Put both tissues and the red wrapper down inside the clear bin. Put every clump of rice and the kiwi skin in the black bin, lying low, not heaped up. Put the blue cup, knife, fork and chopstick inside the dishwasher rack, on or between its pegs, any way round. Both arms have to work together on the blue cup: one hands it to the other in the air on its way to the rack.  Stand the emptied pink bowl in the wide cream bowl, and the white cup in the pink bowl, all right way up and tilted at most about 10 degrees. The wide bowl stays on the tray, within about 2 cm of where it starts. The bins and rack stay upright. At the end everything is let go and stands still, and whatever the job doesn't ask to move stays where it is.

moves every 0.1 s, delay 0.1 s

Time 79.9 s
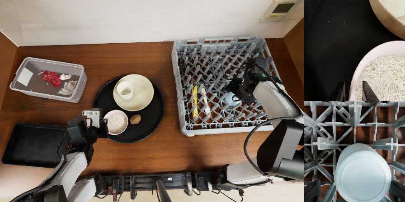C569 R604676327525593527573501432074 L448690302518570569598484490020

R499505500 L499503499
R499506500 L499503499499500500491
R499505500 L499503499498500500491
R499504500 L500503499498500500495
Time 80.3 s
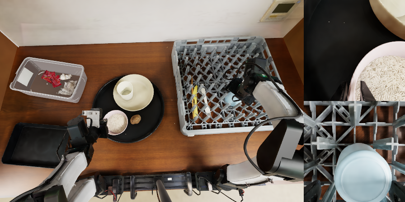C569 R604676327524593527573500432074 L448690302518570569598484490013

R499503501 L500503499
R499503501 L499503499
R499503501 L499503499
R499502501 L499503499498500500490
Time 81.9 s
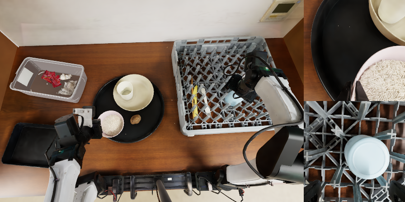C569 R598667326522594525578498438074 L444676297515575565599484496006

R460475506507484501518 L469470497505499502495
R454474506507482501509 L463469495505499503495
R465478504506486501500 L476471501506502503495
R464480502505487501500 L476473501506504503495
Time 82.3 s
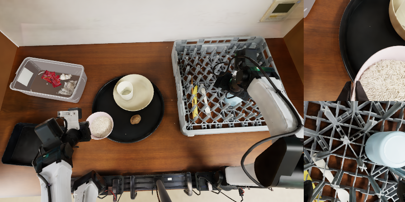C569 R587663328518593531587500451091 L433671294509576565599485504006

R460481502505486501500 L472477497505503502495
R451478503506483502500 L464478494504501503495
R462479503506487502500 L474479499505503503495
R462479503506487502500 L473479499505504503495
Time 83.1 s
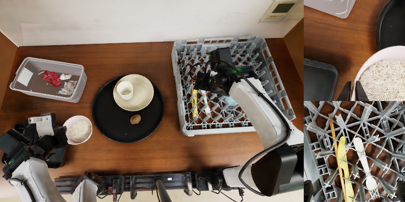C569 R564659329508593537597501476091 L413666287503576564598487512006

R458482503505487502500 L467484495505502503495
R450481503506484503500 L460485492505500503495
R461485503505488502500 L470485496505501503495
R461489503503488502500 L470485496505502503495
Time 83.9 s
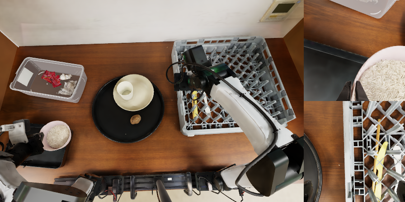C569 R541655331497591542600502502091 L392665281496577564598490518006

R456491503503486502500 L465491493504500503495
R447491503504484503500 L458492490504499502495
R458492502503487503500 L468491493504500502495
R458492502503487503500 L467493493504499503495
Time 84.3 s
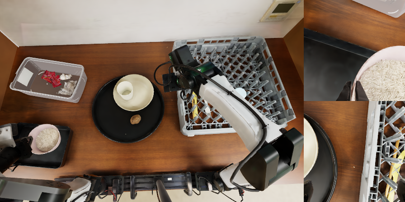C569 R529654332492590543599502515091 L381666277493577563597492521006

R455491503503486503500 L464494493504499503495
R447492502503483502500 L457497490504498503495
R457493500503486502500 L466495493504499503495
R457494500503486502500 L467497493504499504495
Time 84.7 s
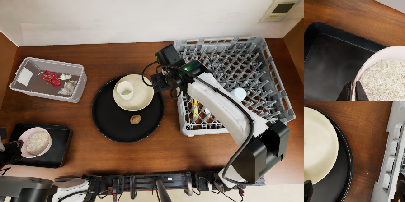C569 R517654333486589542596502528091 L371667274491578562597492525006

R454494501503485503500 L465499492504499504495
R447494501503483503500 L460502490504498504495
R457495499503486503500 L469501492504499503495
R457496499503485503500 L475498495504500503495
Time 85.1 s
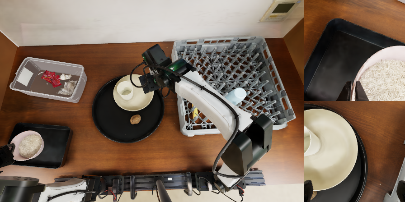C569 R506654335481589542592501540091 L362670271487578562596494528006

R453496500503484503500 L478497496504500503495
R446497500503481503500 L476497496504500503495
R457498497502485503500 L481496497504500502495
R458501496502484503500 L485494498504501502495
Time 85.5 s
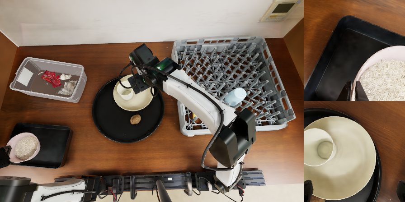C569 R494656336475588540585500552091 L357673270486578561596494529006

R456501498503483503500 L489492499504501503495
R451503499503482503500 L490492500504501503495
R455510496502484502500 L491493500504501502495
R463512496501488502500 L492493500504501502495
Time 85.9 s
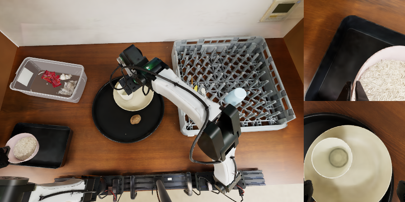C569 R483659338469587538577499564091 L356673269486578561596494529006

R470511496501492503500 L492493500504501502495
R474507497501494503500 L492493500504501502495
R478502496501495503500 L492493500504501502495
R481502496501496503500 L492493500504501502495
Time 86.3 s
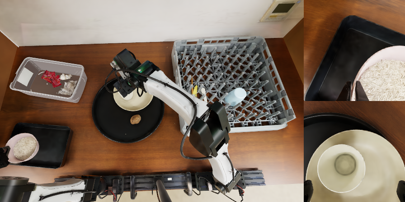C569 R477664338468588536573499568091 L356673269486578561596495528006

R483502496501496504500 L493493500504501501495
R485503496501497503500 L496495501503500501495
R487507493499497502500 L499498501
R488512492499497501500
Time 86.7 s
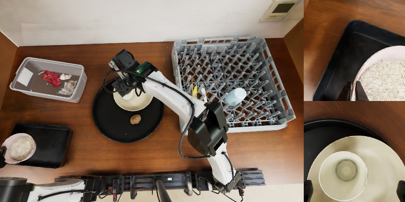C569 R475665339466586538573499569091 L354671269485576563596496528006

R488514492499497501500
R490513491498497500500
R492513489497497500500
R492511490498497500500
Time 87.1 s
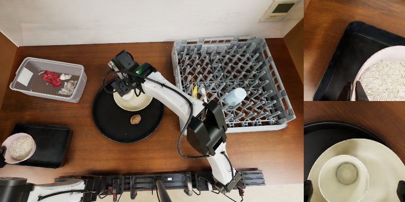C569 R474666340465585538573499569091 L354671269485576564596496528006

R492509490498497500500
R492507490498497500500
R492507490498497500500
R492507490498497500500
R492507490498497500500
R492507490498497500500
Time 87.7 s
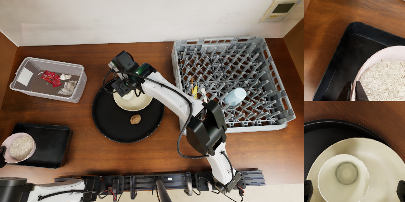C569 R474666340465586538573499569091 L354671269485575564596496528006

R493507491498497500500
R496506494
R499504497
R500502499
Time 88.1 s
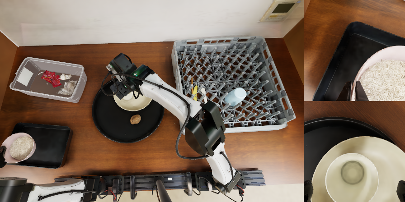C569 R472668338464586536571500570091 L354671269485575564596496528006

hold
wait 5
R498509500 L499496499496500504495
R496518501 L498493498492500507495
R496525501 L498488496486500513495
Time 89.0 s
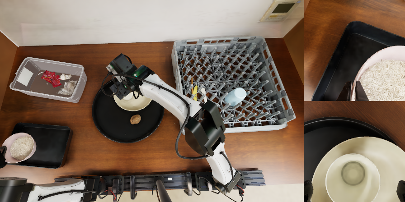C569 R472669338463586536571500571091 L354672269484576563596496528006

R496529500 L497482495482499518495
R497526499 L498481497479500520495
R498522499 L499484497478499519495
R499513499 L500490496477498519495
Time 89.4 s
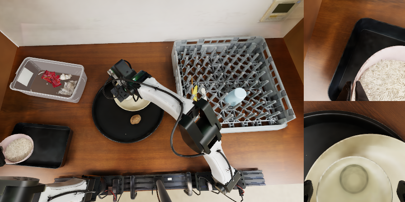C569 R471678338464586536570500571091 L354667269471580553595516528006

R500506500 L500493495476498520495
R499501500500500500470 L501495495476498521495
R499499500500500501470 L502496495476498521495
R499500500500500501486 L504497496476498521495
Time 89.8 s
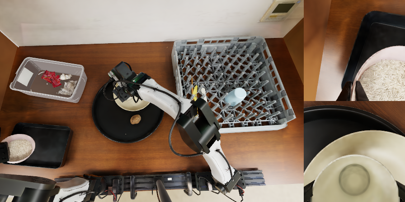C569 R471680338464586535570500571076 L355666270455581538589540523006

R499500500500500500487 L504497496476497522495
R500500500500500500487 L505497497476497523495
L505498496475496523495
R500490500 L507498496475496522495
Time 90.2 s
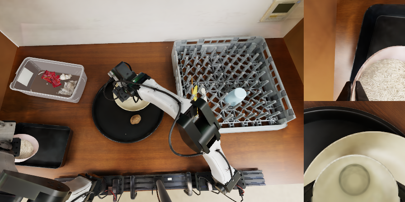C569 R470680338464586535570500571076 L357668273438574525578562512006

R500480500 L507497495475495523495
R500465500 L507494495477495522495
R497450503 L506492493478494520495
R493440507504500504490 L505491492480494518495
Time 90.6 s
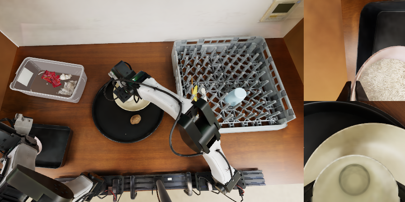C569 R472679336467589532570500571076 L361670277424563514563577499006

R498436508505502505490 L506491494480494518495
R506439506505503505490 L508494495479494518495
R509447505504504504490 L507497494481494515495
R519444507505506505490 L507501492480493513495
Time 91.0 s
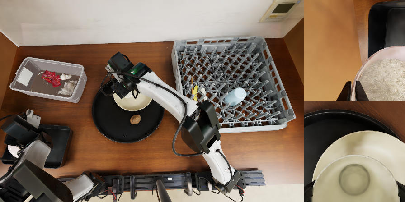C569 R473669336468590531570501571076 L363668279413548508547587489006

R528437510507509507490 L507500493481493514495
R537434508507510507490 L509499496480493514495
R534445508506510506490 L507501492482493509495
R538455507505510504490 L507500492482493510495
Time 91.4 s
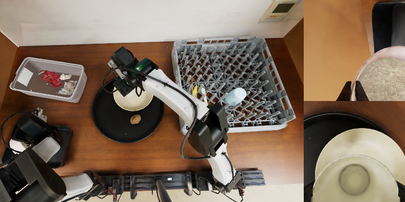C569 R478659336467588534573501569076 L365669281407536503535591480006

R542465504503510502490 L508498494483494512495
R549466504503511502490 L511501497481494512495
R539465506504510503490 L509504493482494508495
R541464505505509503490 L508503492483493506495
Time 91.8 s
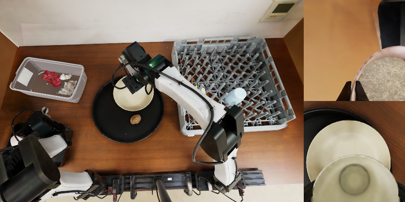C569 R488654336469588535577501564076 L367668283403523500522594473006

R544467503504509503490 L508501493484493507495
R550469502504510502490 L509502496485494507495
R539469505505508503490 L508506494485494503495
R539471503505508503490 L506506492487494500495
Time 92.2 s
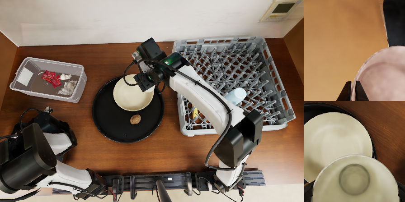C569 R500651336472589537582501558076 L368668283401514497514593466006

R542475502505508503490 L504503492491495500495
R550477502505509502490 L504502494494496501495
R538475504506507503490 L504502495495496500495
R537479502506506503490 L504503495495496500495
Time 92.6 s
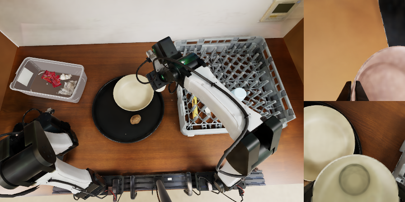C569 R513650336476589539586501551076 L368668283401513495514591461006

R539484501505506503490 L504503495495496500495
R542488499504506502490 L504503495495496500495
R538488502505506502490 L504503495495496500495
R532488501505504502490 L504503495496496500495
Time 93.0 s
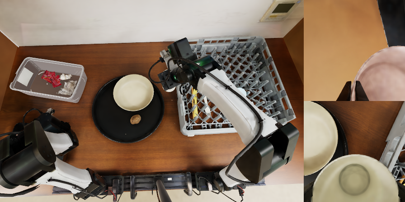C569 R524651336478588541589501546076 L368668283401513495514591460006

R521486500505502502490 L503503495496496500495
R513483500505501502490 L503503495496495499495
R507480501505501502490 L503503496496495499495
R506479501505501502490 L503502496497496500495
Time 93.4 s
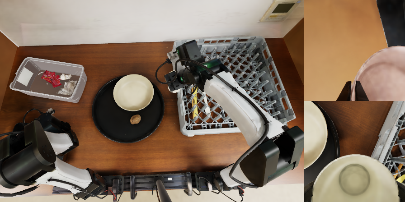C569 R529653336479589541590501544076 L369669282401513495514590459006

R506479501505501503490 L503491496500496498495
R506479501505501503490 L503484497502497494495
R506479501505502502490 L503464499510498491495
R507479502505502502490 L500446505519498490495
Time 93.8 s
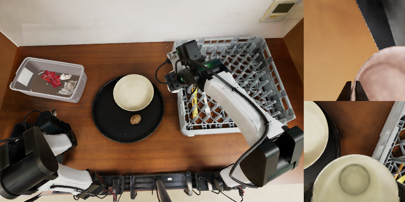C569 R528653335478589541589501545076 L371671280403524493524583450006

R507479502505502502490 L503441513525498490495
R507479502506502502490 L507445517528497490495
R507479502506502502490 L517458522527497488495
R507479502505502502490 L524466527526498486495
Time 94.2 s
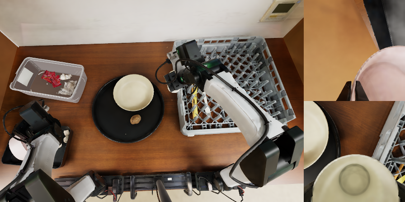C569 R528653336478588541589501545076 L374659281411545496542581458006

R507479501505502502490 L530470533525498486495
R507479501505502502490 L532472534525498486495
R507479501505502502490 L522476527521497492495
R507479501505502502490 L523479526519497492495
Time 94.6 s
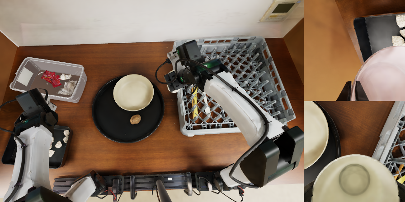C569 R528653336478588541589501545076 L385655288422563505559575471006

R507479501505502502490 L528482525516498489495
R507479501505502502490 L524482524514499491495
R506482501504502502490 L525484527514499490495
R505489501503501501490 L530488527512499488495
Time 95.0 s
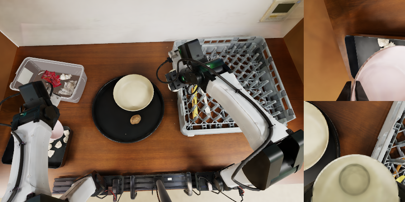C569 R529650336477587544590501544076 L394652294432572513570569480006

R502496501 L527490526511499490495
R501499501 L529492527512499489495
L531493526511500488495
L529493525510500489495
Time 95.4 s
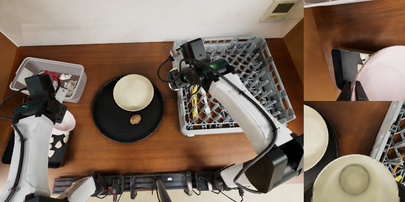C569 R530648336477586545590501544076 L404652301444580521579559486006

L530494526510500488495
L533495527510500487495
L531495525509500488495
L533496525509501487495
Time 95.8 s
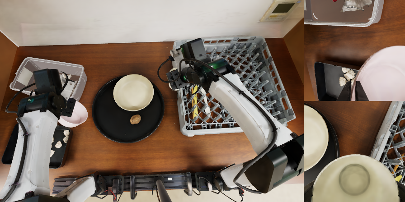C569 R530648336477586545590501544076 L414652308457585530587548490006

L534497526510501486495
L532497525509501487495
L533497528510501487495
L535497530511501486495
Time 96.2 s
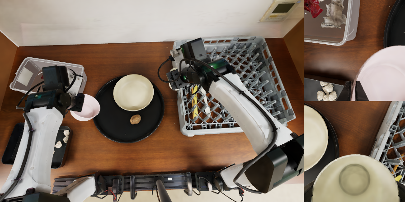C569 R530648336477586545590501544076 L425654313471588537594534492006

L532497527510501488495
L534500525509501486495
L536503525508502485495
L533506521506502487495
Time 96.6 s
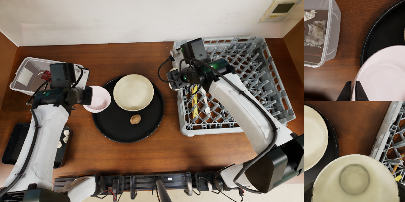C569 R530648336477586545590501544076 L435654322486587548598520493006

L535511519506502486495
L537515519506502485495
L533515515504502487495
L534517515503502486495
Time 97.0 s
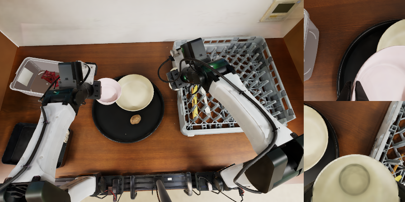C569 R530648336477586545590501544076 L445655329501582557600504492006

L536517518505502485495
L534517516504502486495
L532521512501501490495
L528520511500501494495
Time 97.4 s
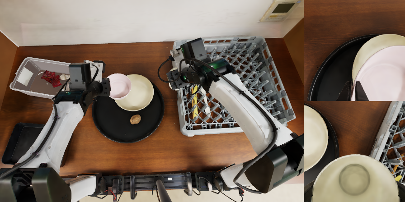C569 R530648336477586545590501544076 L455659336515576564599489489006

L526519511499500496495
L520517509
L516514507499499499495
L511510506
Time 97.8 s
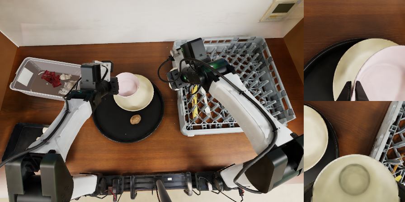C569 R530648336477586545590501544076 L463664339521574564598483488006

L507511504
L505513503
L505514502
L505515502498499503495
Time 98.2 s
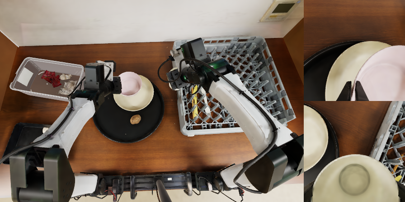C569 R530648336477586545590501544076 L466665341522573565597481488006

L504514502499499503495
L503514502499499503495
L502511501499499504495
L501509501498499504495
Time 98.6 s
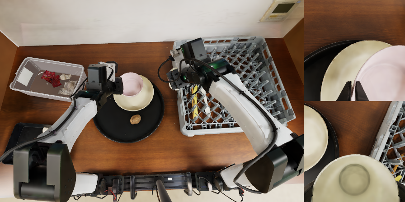C569 R530648336477586545590501544076 L467668341523573564597480488006

L501507501499499504495
L500506501499499504495
L500505501499499504495
L500505501499499504495
L500505501499499504495
L500505501499499504495
L500505502500499504495
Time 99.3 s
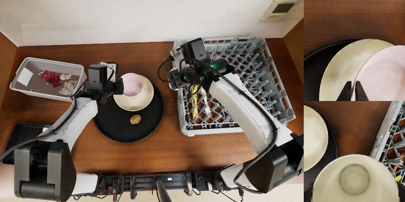C569 R530648336477586545590501544076 L467669341523573564597481488006

L499504502500499503495
L498502502
L498500502
L499500502
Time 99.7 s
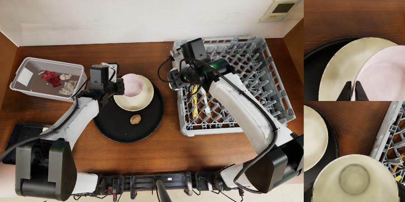C569 R530648336477586546590501544076 L467670341521574563598482488006

L499500501
L499500502
L499501501
L499500502
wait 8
